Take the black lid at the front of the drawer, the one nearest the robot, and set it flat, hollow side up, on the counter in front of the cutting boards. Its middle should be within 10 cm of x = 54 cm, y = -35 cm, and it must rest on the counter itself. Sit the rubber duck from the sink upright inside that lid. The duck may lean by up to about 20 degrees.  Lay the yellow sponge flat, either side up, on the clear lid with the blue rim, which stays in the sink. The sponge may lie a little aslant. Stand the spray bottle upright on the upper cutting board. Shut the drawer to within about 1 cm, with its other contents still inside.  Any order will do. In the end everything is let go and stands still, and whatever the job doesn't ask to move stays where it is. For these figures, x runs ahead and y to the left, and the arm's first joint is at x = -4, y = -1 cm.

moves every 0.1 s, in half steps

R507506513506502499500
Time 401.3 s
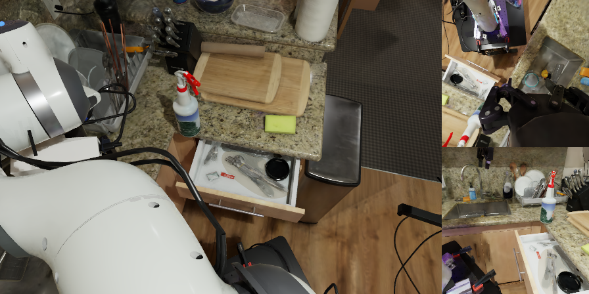C560 R424649311500598479404494474088e500579233

R512510524510506500500
R529526559526514496500
R547540585538522495500
R571556617553532491500
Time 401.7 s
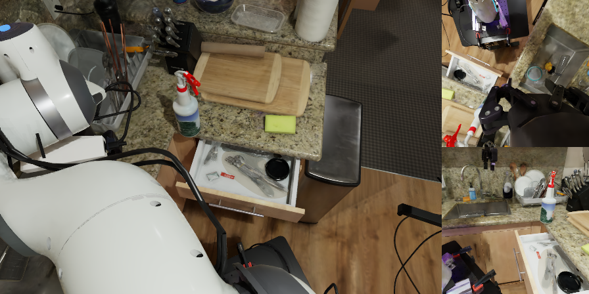C560 R427652320500600490402498480088e500579232

R588564635564538491500
R597568645572542491500
R599570645576542490500
R598572643576542490500
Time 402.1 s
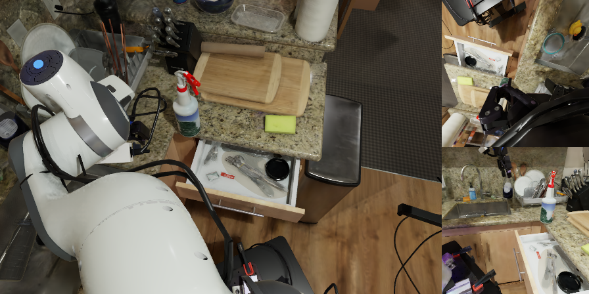C560 R439662345506597525400506501088e500579230

R596572642576542490500
R594570642576542492500
R582568637568538494500
R555554602551528498500
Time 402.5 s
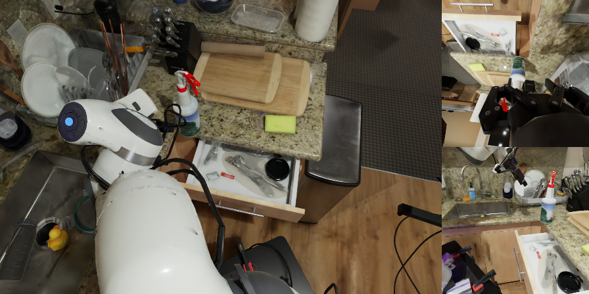C560 R454672367520579557403507524088e496579234

R543550595543524500500
R539542595543524500500
R531530587539520499500
R522524575531516501500
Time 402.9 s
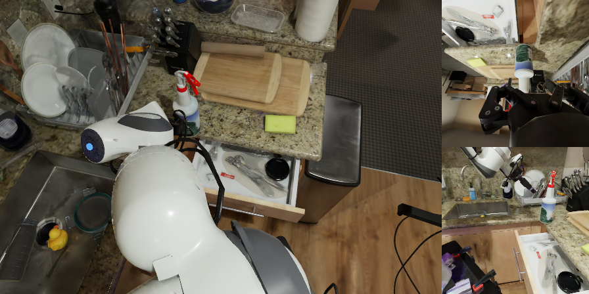C560 R461679378528566570406503535088e495580245

R513510553519512502500
R504498534511508502500
R499490521506504501500
R501486514506502499500
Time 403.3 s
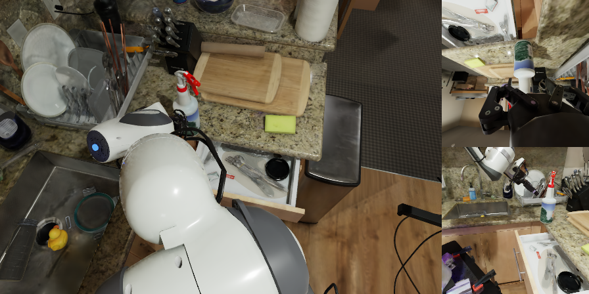C560 R461681382529564571408499538088e495581251

R502488510505502497500
R504490507505502497500
R503494505
R503496503
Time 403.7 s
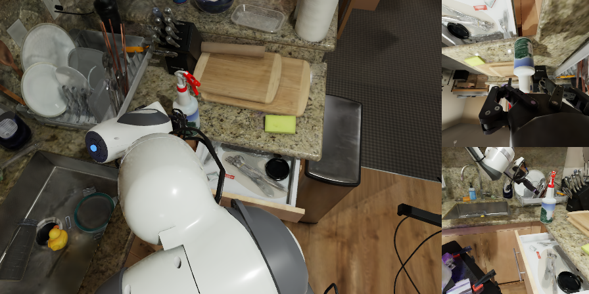C560 R461680383530562573408500539088e495581251

hold
hold
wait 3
R501502506
R503502512
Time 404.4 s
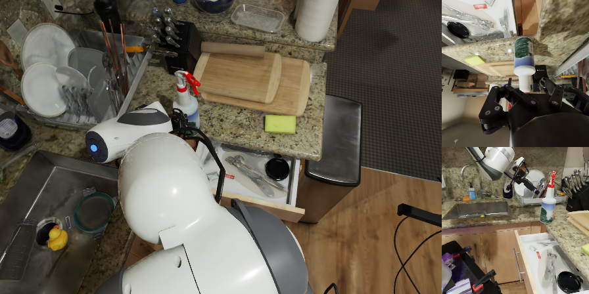C560 R462680384531561573408500539088e495581251

R508504527
R514506540
R520510559
R526512572
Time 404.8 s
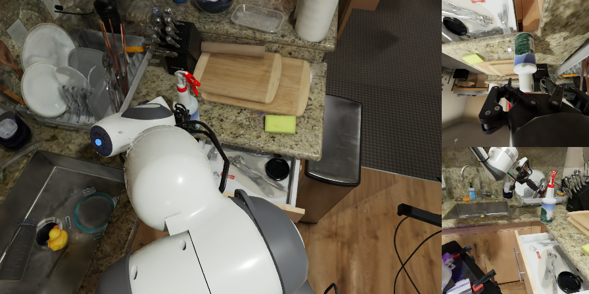C560 R464680389531561573408500539088e496582255

R529516577
R529518577
R522516567
R515514556
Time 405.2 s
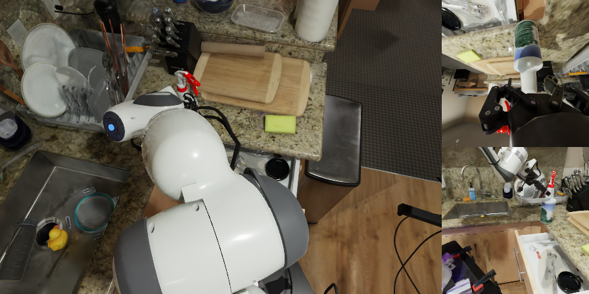C560 R469681399532561573409499541088e497584263

R507510537
R504506526496494499500
R501504514496494499500
R502502508498494499500
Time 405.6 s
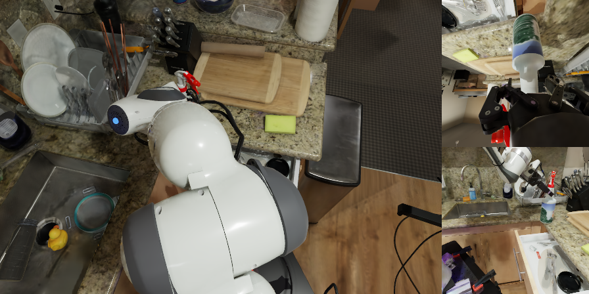C560 R469682403532561573409499541088e498585267

R501502504498494499460
R500502502498494499460
R500502500496496499460
R500504500496496499460
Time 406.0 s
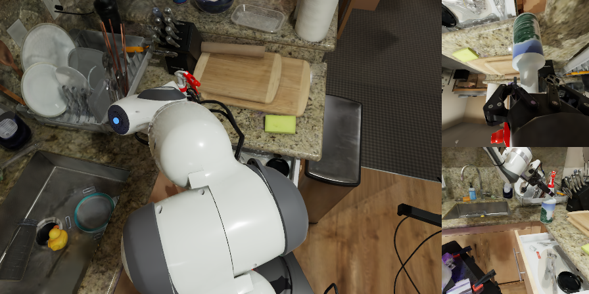C560 R470682403532561573409499540059e498586267

R498504500496496499460
R496504499498496500460
R496502499498498500460
R495502497498500500460
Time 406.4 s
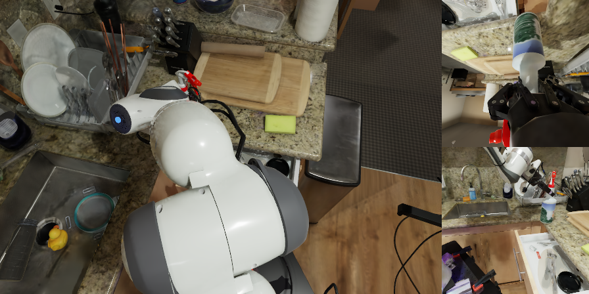C560 R470682403531561573408500539041e498586267

R497502497498500500460
R497502497499500502460
R497502497
R497502497
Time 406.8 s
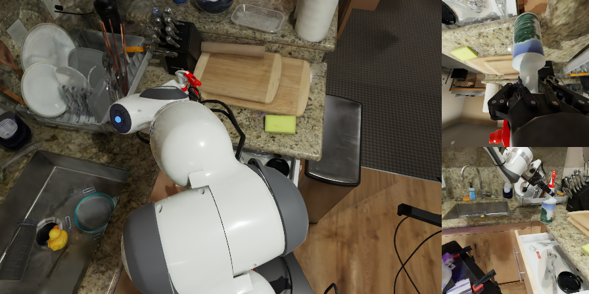C560 R470682403531561573408500539041e498586267

R497502497
R497502497
R497502497
R497502497
R499502496
R499502496
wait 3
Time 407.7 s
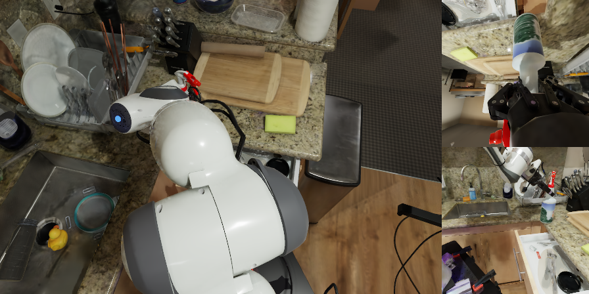C560 R469682403530562573408500538041e498586267

hold
R501494498
R501488498
R501466498
R504446499
R513424511
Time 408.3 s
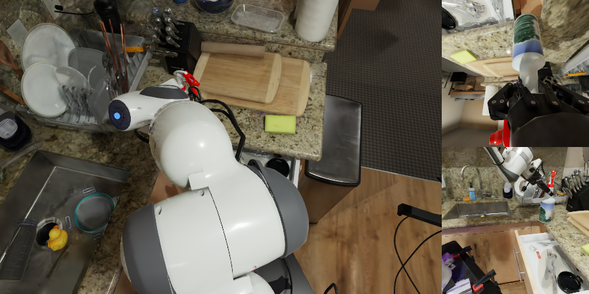C560 R468681403528564571408498539041e498585267

R523404525504500493490
R540402556506500490490
R555410582506500490490
R570432611506500492490
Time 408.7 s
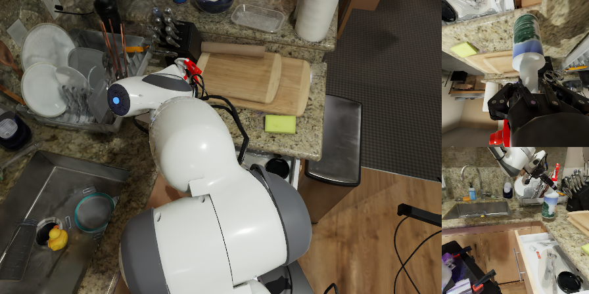C560 R471672408529564571408498539041e499585266

R575452632504500493490
R577472650503498495490
R575482659
R575484665
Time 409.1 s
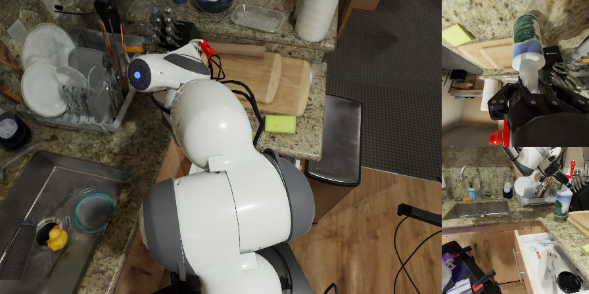C560 R482670424529563572408498539041e502590276

R573482666
R573478666503498495490
R572478664503498495490
R567484651505498495490
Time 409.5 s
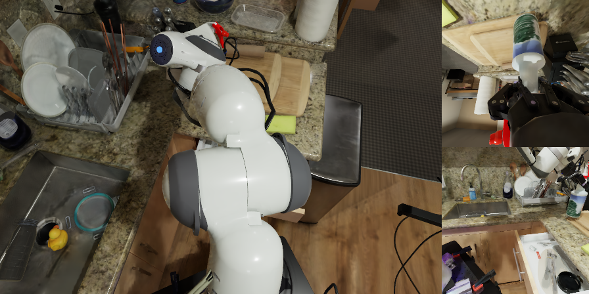C560 R491670443528564572408498538041e506600289

R564492639505500495490
R553504611504500493490
R543512586502502493490
R533514560502502493490
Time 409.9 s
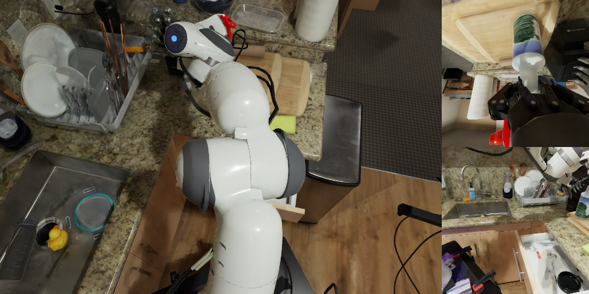C560 R496673456528563572407498537041e508610299

R524510541502502493490
R519502528502502493490
R519506518501502494490
R520506516501502494490
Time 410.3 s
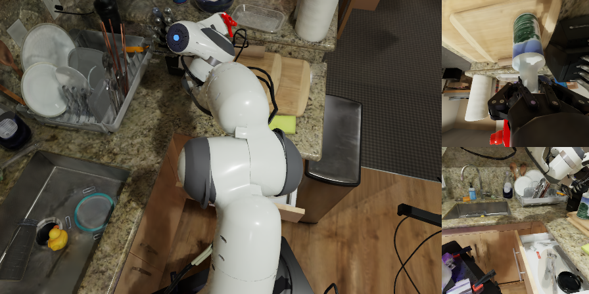C560 R496674459527563573407497537041e508613301

R520506514501502494490
R520506514501502494490
R520506514501502494490
R520506514501502494490
R520506514501502494490
R519506512501502494490
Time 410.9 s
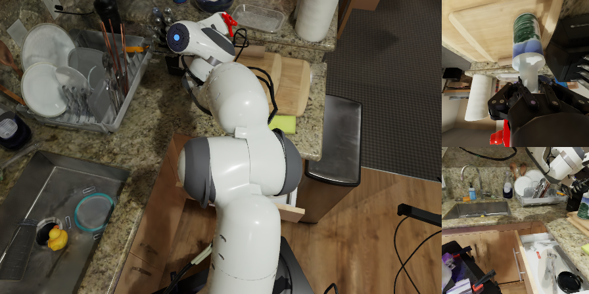C560 R497674459528562573407497537041e508613302

R516506508501502494490
R514506507
R513506503
R511504502
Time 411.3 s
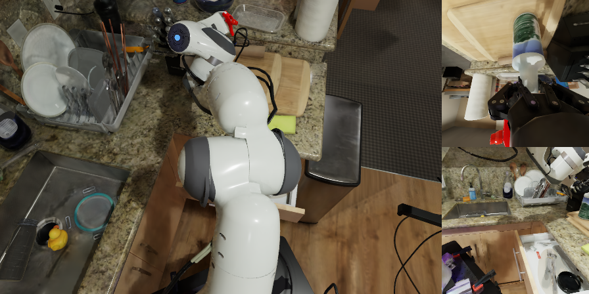C560 R498674460528562573407498537041e508614302

R510504500
R508504498
R508504498
R505504497
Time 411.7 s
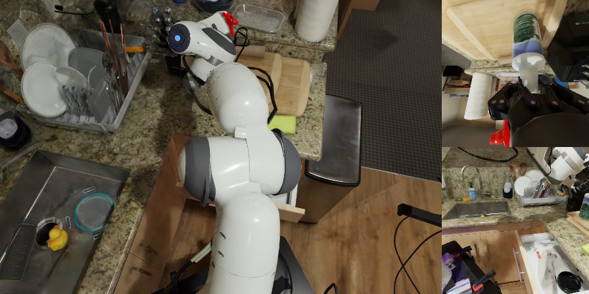C560 R498674461529561574407499537041e508614303

R505504497
R505504497
R505504497
R505504497498502500529
R503504495498502500529
R503504495498502500529
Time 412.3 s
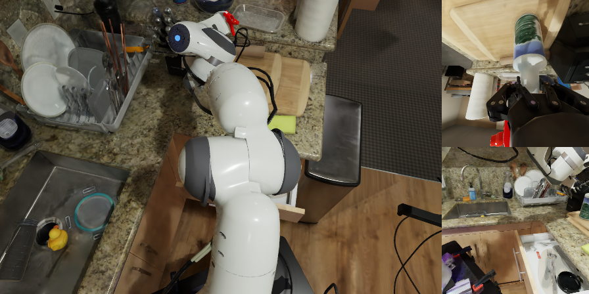C560 R499675460531562572408500539053e508615303

R496498499500500502521
R492488500502498501512
R492482500
R492482500
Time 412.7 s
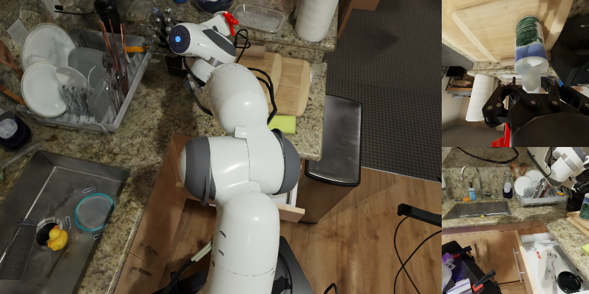C560 R500676460531562572408501539070e508615303

R492482500
R494486499
R495492497
R495498497
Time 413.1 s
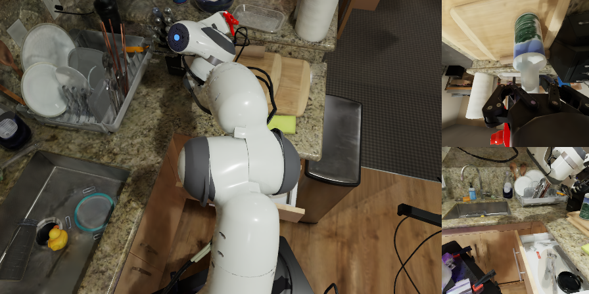C560 R499674461531561573408500538070e508615303

R497504497
R499506496
R497506488
R493504481
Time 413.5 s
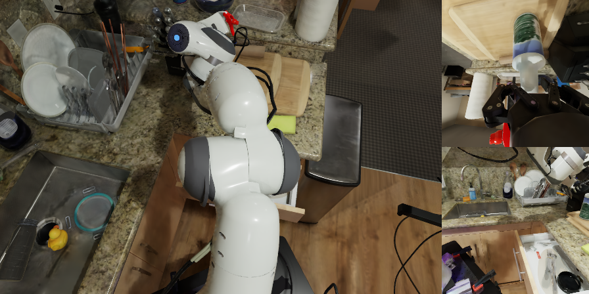C560 R498674461530561573407500538070e508614302

R486502458498502500508
R481496439498502500508
R478498407498500500511
R480500381496498499500
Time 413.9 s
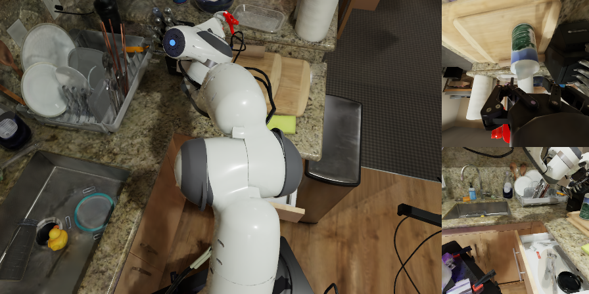C560 R494675454528562573407499537080e507609298

R494516355488496501500
R512530337482494502500
R534548323474490504489
R547562312468488506489
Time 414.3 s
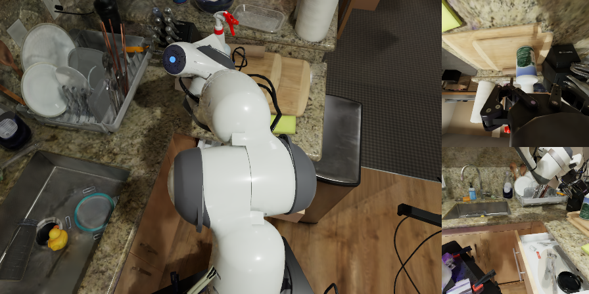C560 R494680435524568569406500533075e508598287

R554572306465484506483
R552574306463480507492
R546572308463478507484
R545570310464478505491
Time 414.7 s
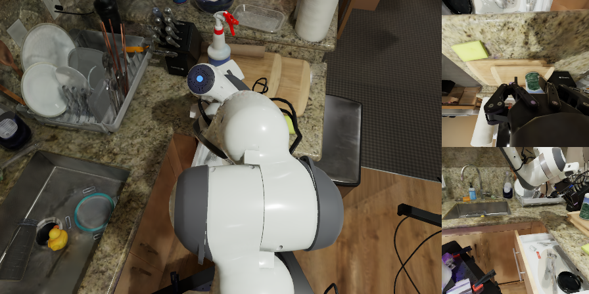C560 R503693410515581557403500525057e510589274

R541568313466478504485
R542566315466478504492
R549566328470480503487
R558566340474482502493
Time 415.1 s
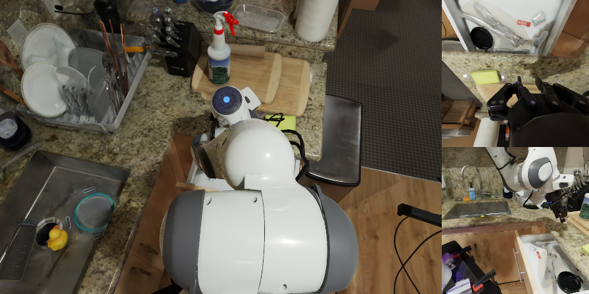C560 R510705384507591542401499517041e510584263

R577570366484488500492
R591574390490494500500
R608580420500502498500
R621586446504508499500
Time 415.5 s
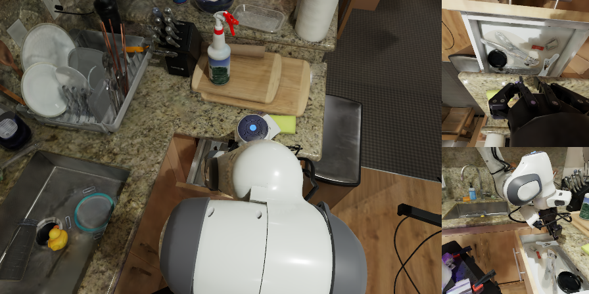C560 R525717366507593536401500517036e511583261

R613598475508508498500
R598612495506508501500
R563614516504506501500
R540612529504504501500
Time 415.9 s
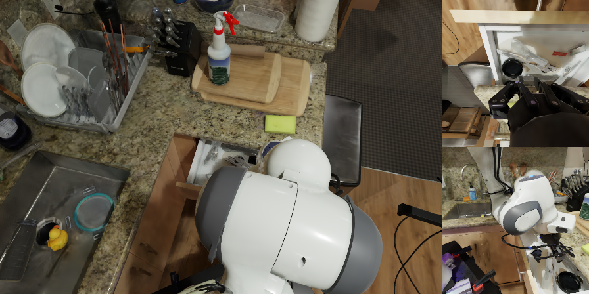C560 R541731360509592539403500523036e518588270

R520588542
R509566547
R506540544
R505520538
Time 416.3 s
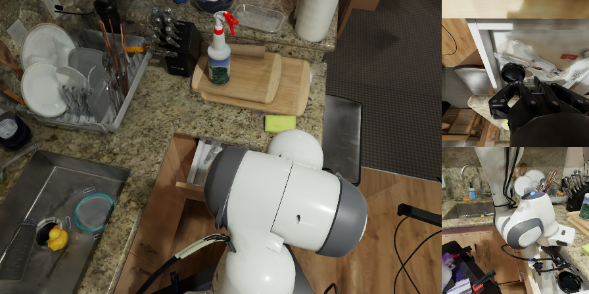C560 R542741362509592539403499523036e520594280

R506508532
R505504528
R504504526
R502504524
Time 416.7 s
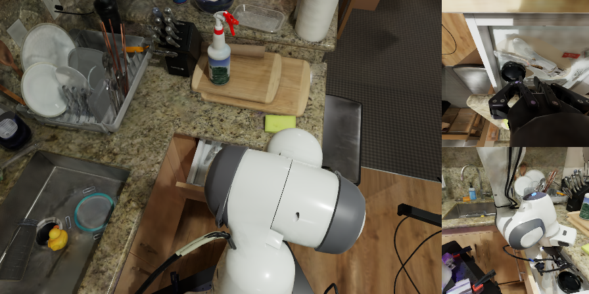C560 R542741364509591540403500523036e520595281

R501506520
R501506514
R501506506
R502504501
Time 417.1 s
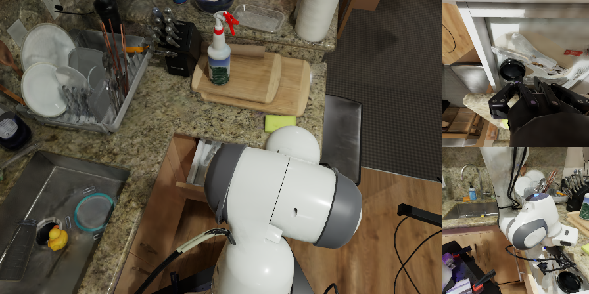C560 R542742366509591540403500522036e520596283

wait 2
R499498496
R499498496
R499498496
R499498496
R499498496
R499498496
R499498496
R499498496
R499498496
R499498496
R499498496
R499498496
R499498496
R500504500
R500510502
R503528512
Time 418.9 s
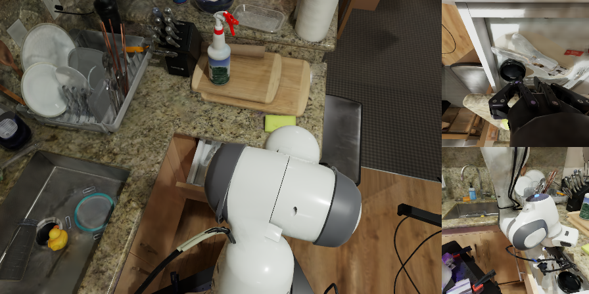C560 R542742366509591540403500523036e520597284

R505546519
R507568529
R510582543
R512582549
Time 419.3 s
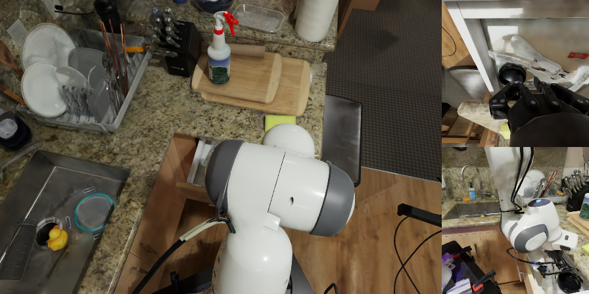C560 R542748367509592537403500524036e520600288

R514576548
R512560542506496499500
R511544536506496499500
R509528529506496499500
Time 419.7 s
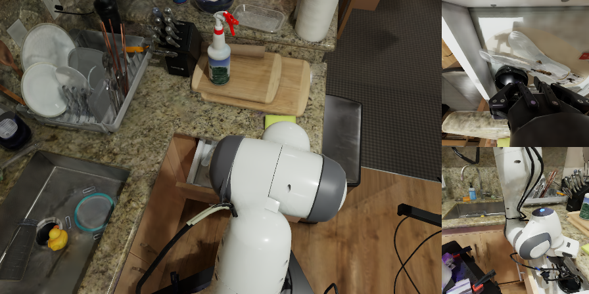C560 R543756370509592537403500524036e521606294

R508518525506496499500
R505512521506496499500
R505512519506496499500
R504512518506496499464
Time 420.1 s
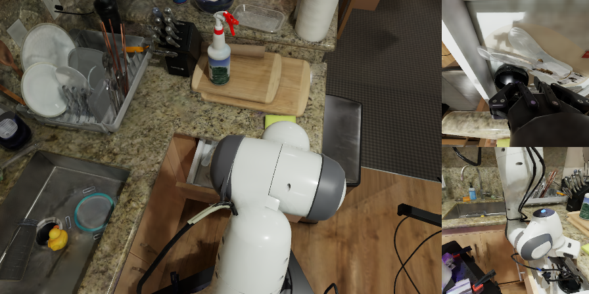C560 R543756371509592538403500523034e521607295

R503514514504496499464
R504512509504498499467
R503508505502500500477
R503502503500500500487
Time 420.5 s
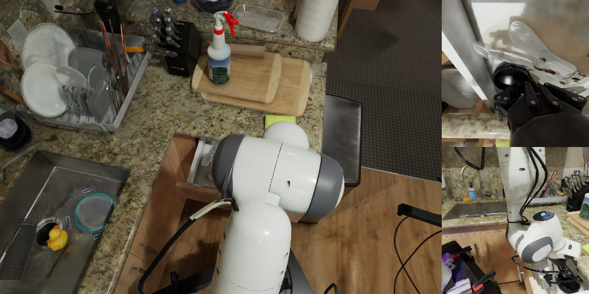C560 R544757373509591540403500522009e522609296

R500500498498500500491
R499500496498500500491
R499500496498500500491
R499500496
R499500496
R499500496
R499500496
R499500496
R499500496
R499500496
R499500496
R499500496
R499500496
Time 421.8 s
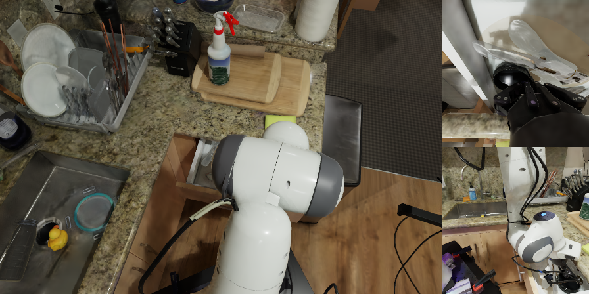C560 R544758373509591540403500522009e522610296

R499500496
R499500496
R499500496
hold
hold
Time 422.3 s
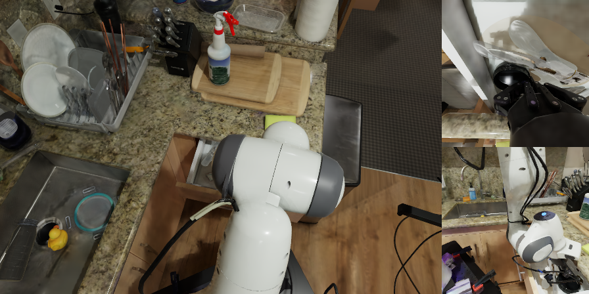C560 R544758373509591539403500522009e522609296

hold
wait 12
R498496499
R498490499
R496476493
